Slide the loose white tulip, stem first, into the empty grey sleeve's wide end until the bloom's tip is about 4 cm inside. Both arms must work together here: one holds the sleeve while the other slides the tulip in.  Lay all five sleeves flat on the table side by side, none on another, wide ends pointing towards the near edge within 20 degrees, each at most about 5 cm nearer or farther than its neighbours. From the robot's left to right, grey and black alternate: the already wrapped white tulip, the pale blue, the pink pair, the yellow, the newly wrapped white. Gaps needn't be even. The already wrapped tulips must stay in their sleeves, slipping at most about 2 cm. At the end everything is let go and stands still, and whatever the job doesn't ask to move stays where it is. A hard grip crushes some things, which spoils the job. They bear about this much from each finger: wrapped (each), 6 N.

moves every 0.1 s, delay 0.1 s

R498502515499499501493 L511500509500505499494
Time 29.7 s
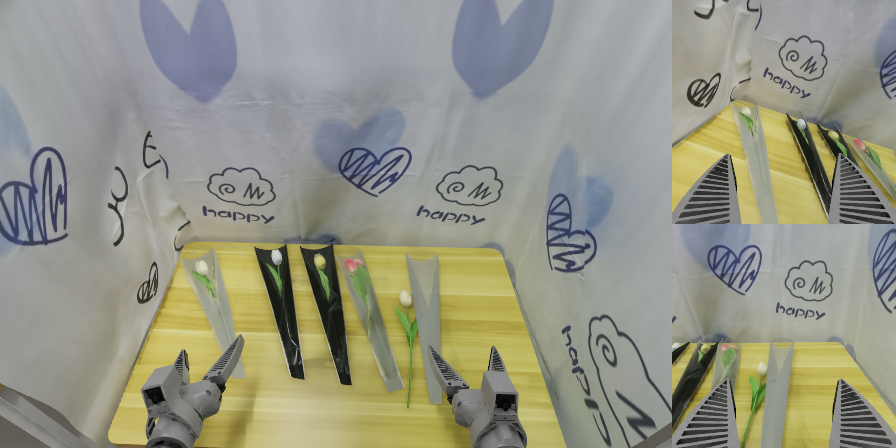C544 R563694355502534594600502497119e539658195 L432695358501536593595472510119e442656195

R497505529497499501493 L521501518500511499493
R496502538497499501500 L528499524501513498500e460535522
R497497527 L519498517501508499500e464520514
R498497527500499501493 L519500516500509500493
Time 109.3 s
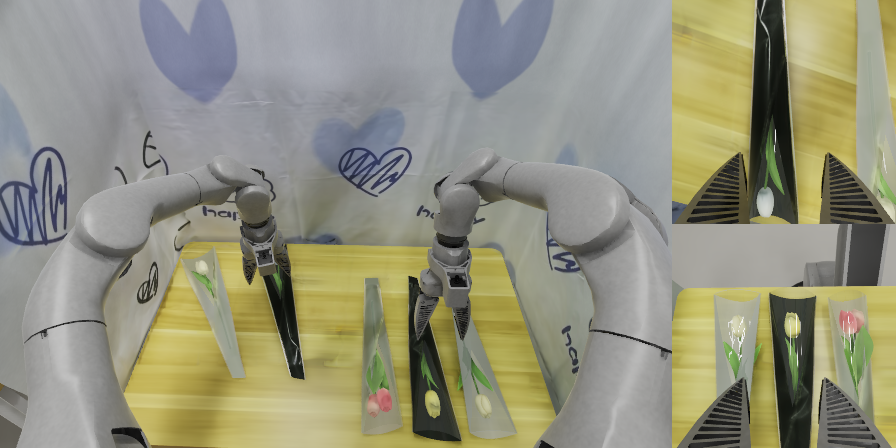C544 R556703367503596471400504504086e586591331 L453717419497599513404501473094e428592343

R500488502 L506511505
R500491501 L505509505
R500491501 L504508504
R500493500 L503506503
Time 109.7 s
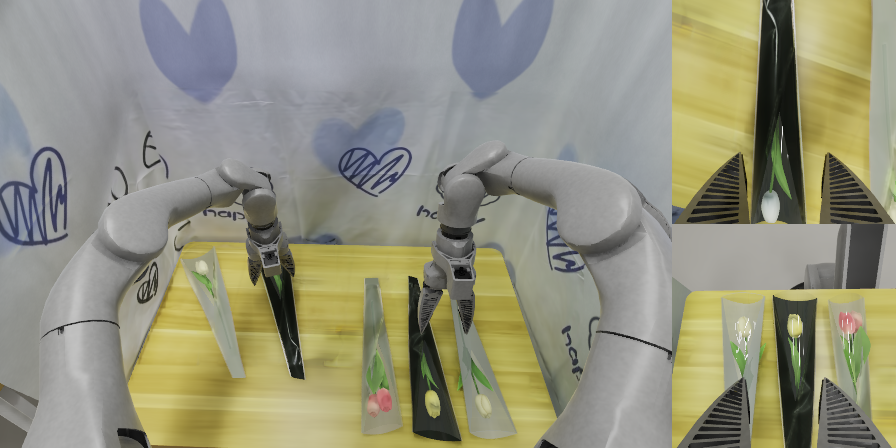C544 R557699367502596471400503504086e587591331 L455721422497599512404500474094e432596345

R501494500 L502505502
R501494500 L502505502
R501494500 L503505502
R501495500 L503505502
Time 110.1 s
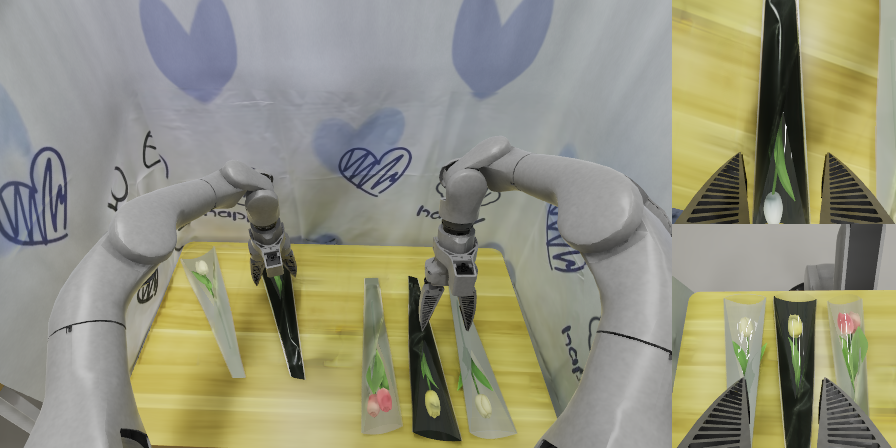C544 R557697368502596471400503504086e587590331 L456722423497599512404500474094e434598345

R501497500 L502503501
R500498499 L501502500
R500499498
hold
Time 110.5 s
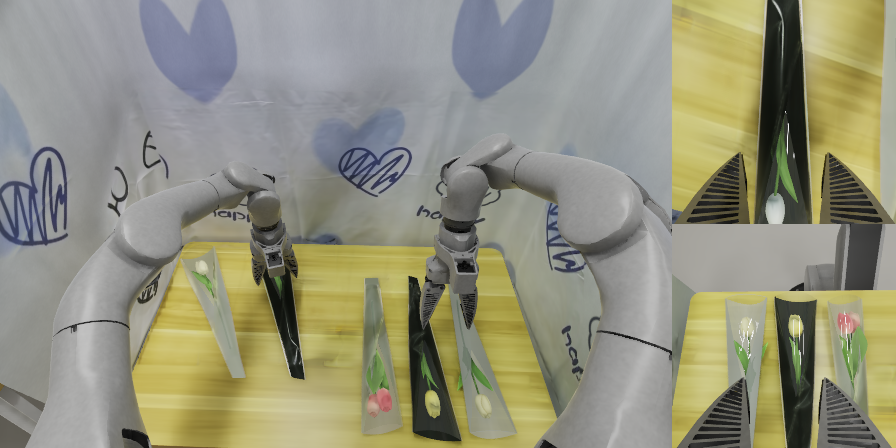C544 R558697368502596471400503504086e587590331 L456723423497599512404500474094e435599346

R500500498
hold
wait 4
L500509501500500500492
L500517501500499500492
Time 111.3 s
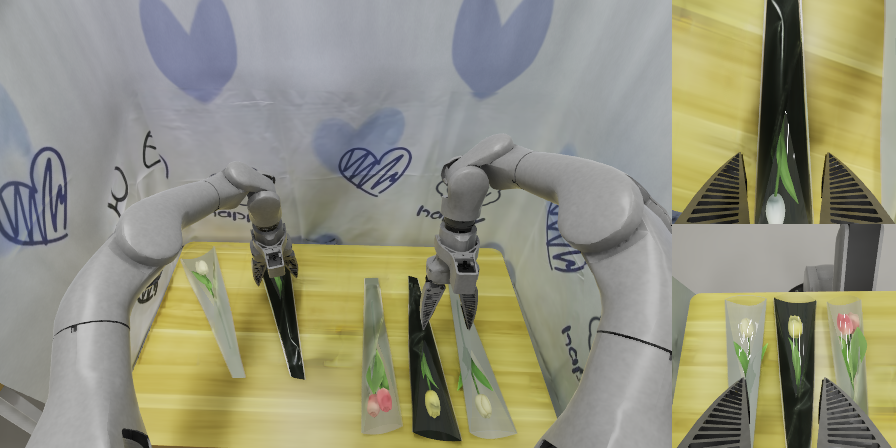C544 R557696368502596470400503504086e587590330 L456724423497599512403500474092e435599346

L500516499
L499513500
L499511502
L499511501
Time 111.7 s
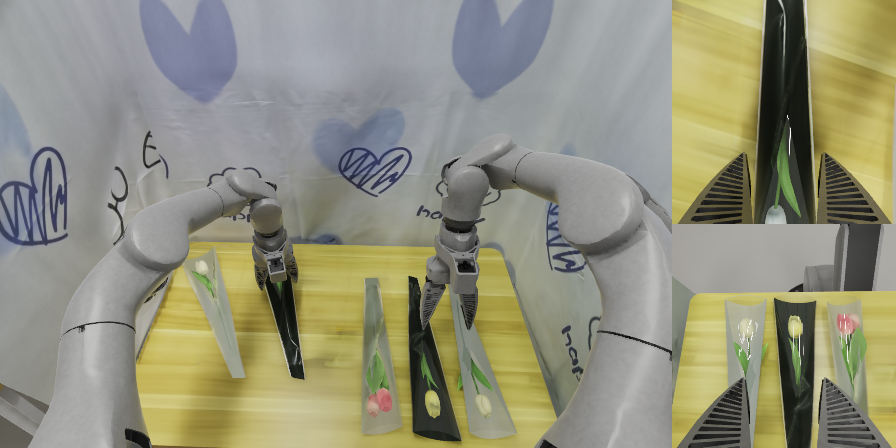C544 R557696368501596470400503504086e587590330 L457730423497599512404501474085e437603346

L499510501
L498506501
L498505500
L499505500
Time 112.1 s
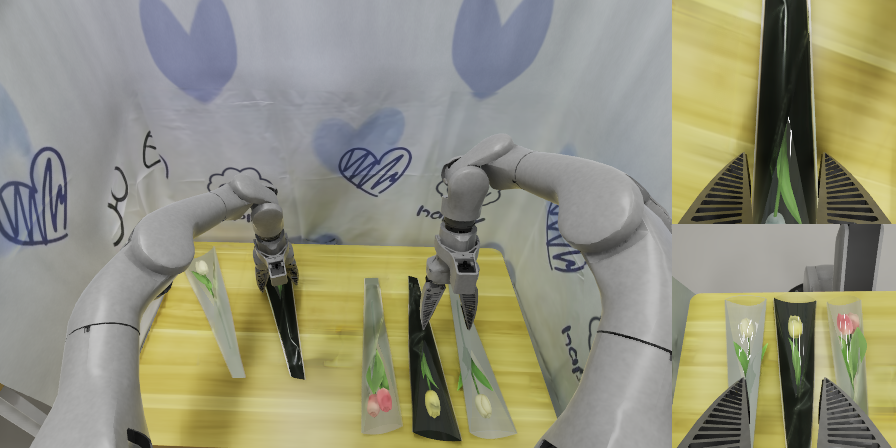C544 R557696368501596470400503504086e587590330 L457732423497599512404501473085e438605347

L499506500
L498506501
L498506501
L498504501
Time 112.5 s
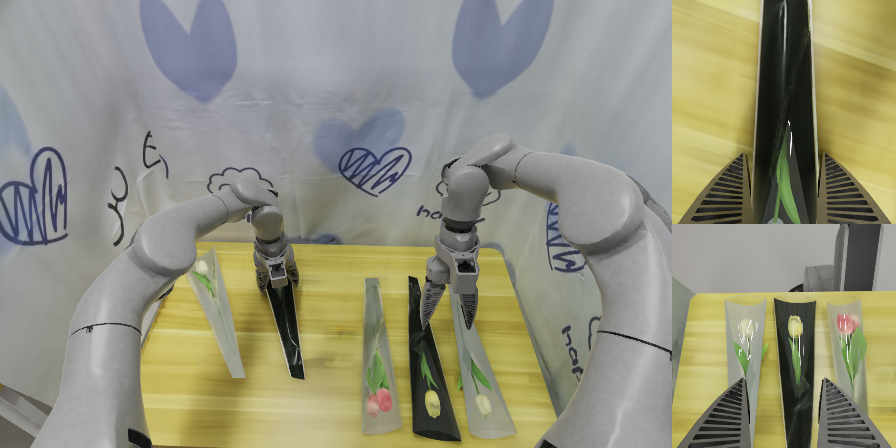C544 R557696368501596470400503504086e587590330 L457734423497599512404501474085e438606347

L499502501
hold
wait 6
L499500500500500500491
L499500500500500500491
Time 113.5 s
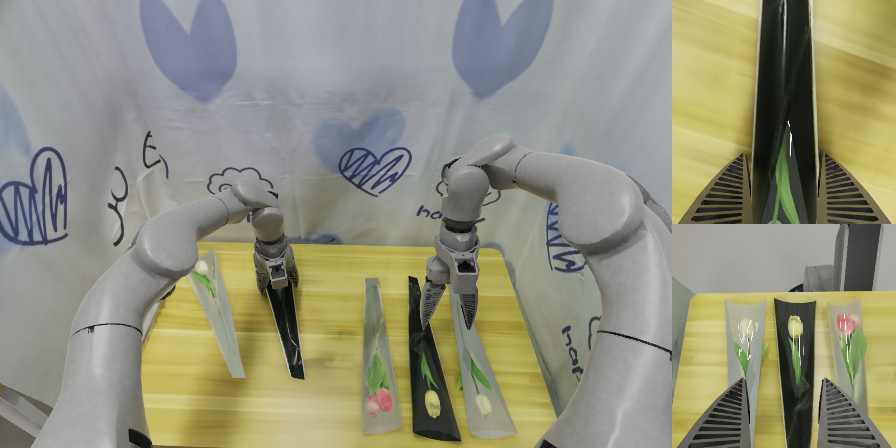C544 R557696368501596470400503504086e587590330 L457735423497599512404500473081e438607347

hold
hold
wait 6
L502477495
L503455491
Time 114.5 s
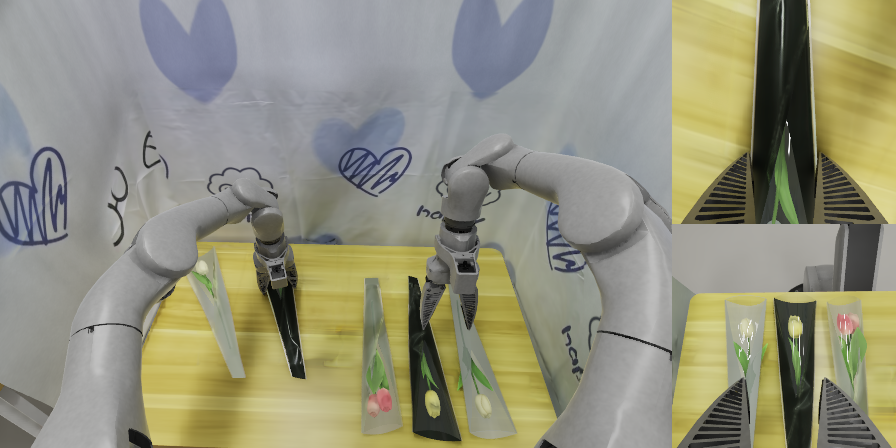C544 R557696368501596470400503504086e587590330 L456733422496599512404499474077e437604346

L506451490501504499500
L507459488501508499500
L508475484500513500500
L510487481500517500500
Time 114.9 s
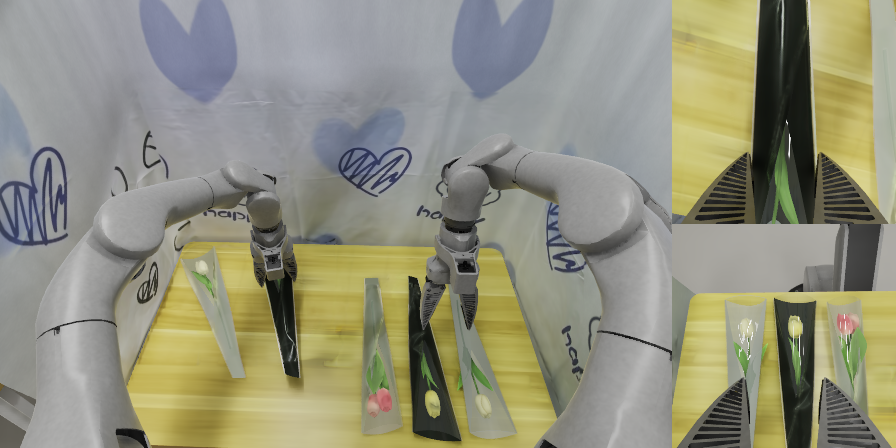C544 R557696368501596470400503504086e587590330 L459717417498599513401500484077e429592343

L511496477500520500500e482490493
L511498477500521499500e482493493
L510500476499520499500
L510499477499520500500
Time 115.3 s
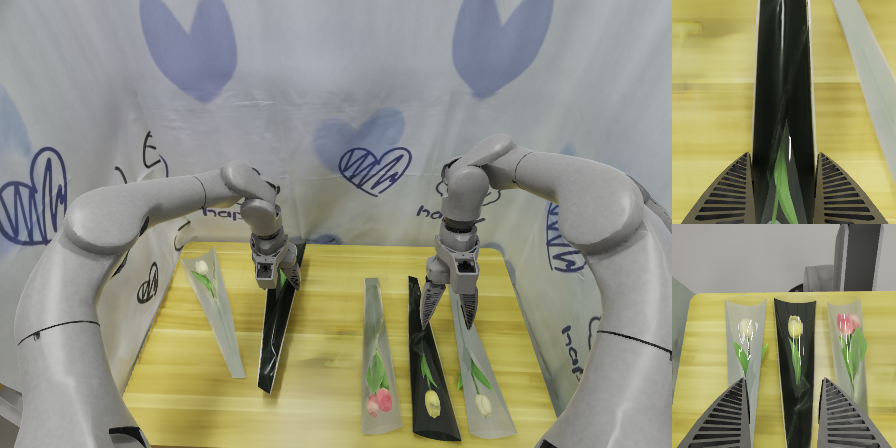C544 R557696368501596470400503504086e587590330 L462717409502599513401500512077e424588341

L512499478499521500500
L511499478499521500500
L511499479499520499500
L511499480499520499500e488501496
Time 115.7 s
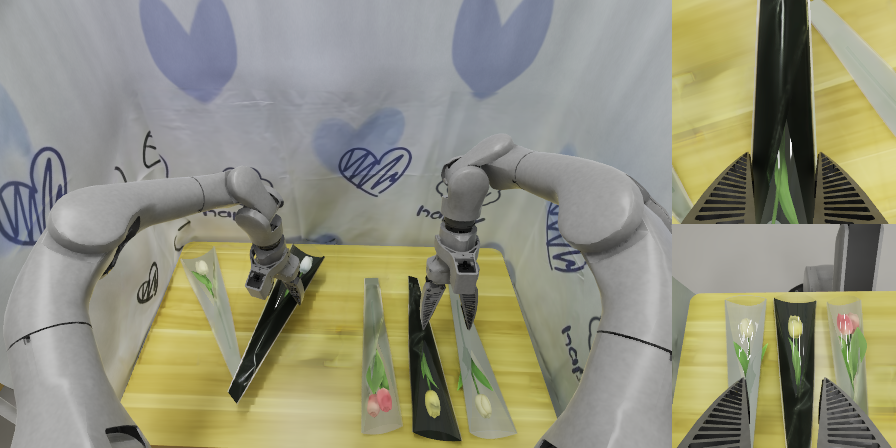C544 R557696368501596470400503504086e587590330 L465717401505599512408500540077e421586339

L510500480499520500500
L508503477499520500500
L509502479499521500500
L509502480499521500500
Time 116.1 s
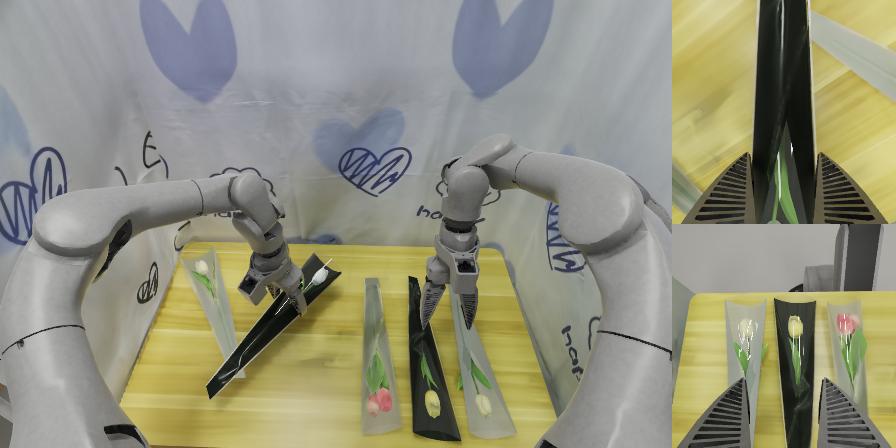C544 R557696368501596470400503504086e587590330 L469716395509599511424500565077e417586338

L509502480499520500500
L509501480499520500500
L509501482499520500500e502492498
L509501483499520500500e505490498
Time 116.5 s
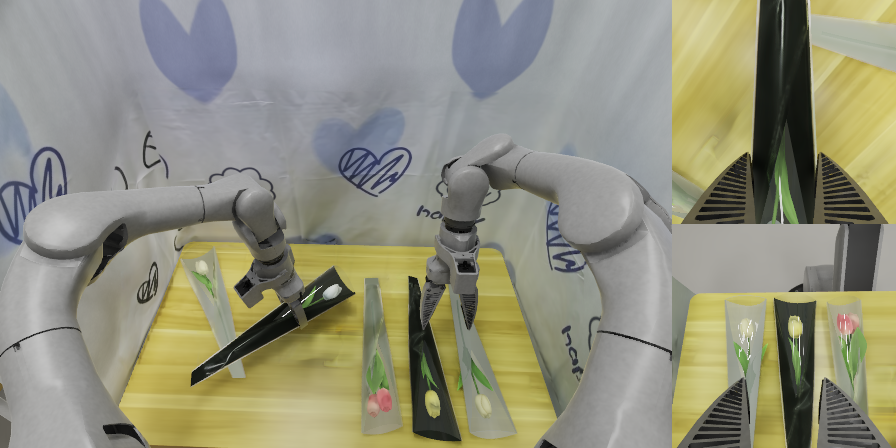C544 R557696368501596470400503504086e587590330 L471718387511599506445501584077e416585337

L512497488500521500500
L512497488500521500500
L512499487500521499500
L512499487500521499500
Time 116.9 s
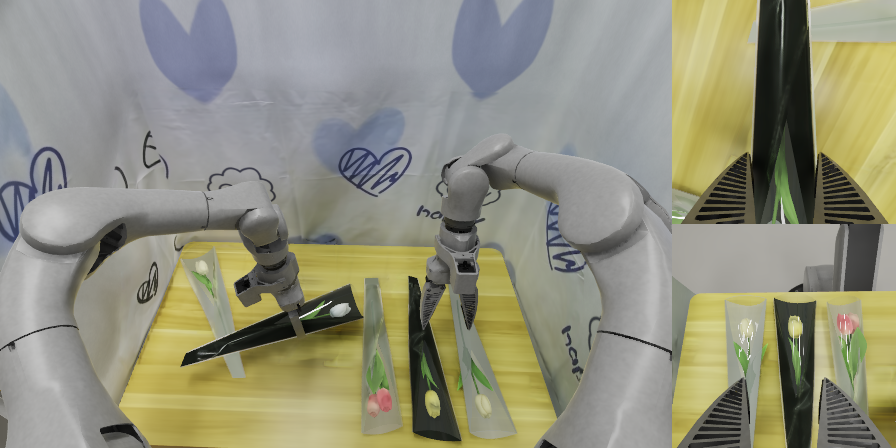C544 R557696368501596470400503504086e587590330 L473717383512599504468500595077e417583337

L511499488500521499500
L511498489500521500500
L511498489500520500500
L512498489500521499500
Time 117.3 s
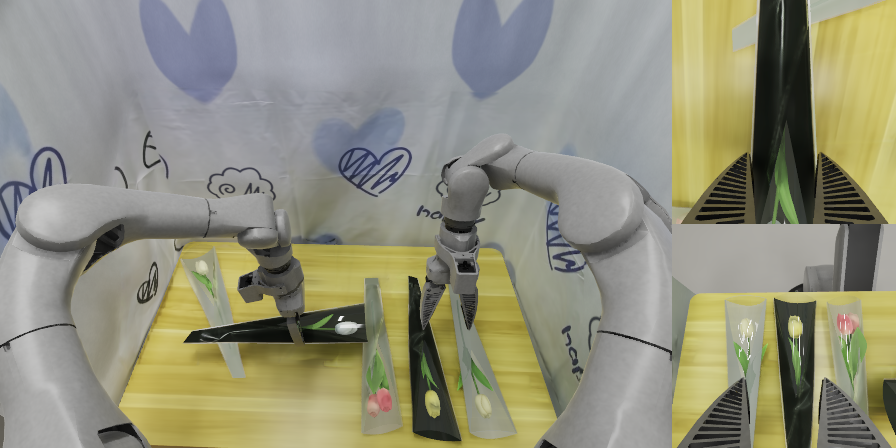C544 R557696368501596470400503504086e587590330 L476717379512599499500501600077e418580336

L511499489500521499500
L511499490500521499500
L510499490500521500500
L510499490500521500500
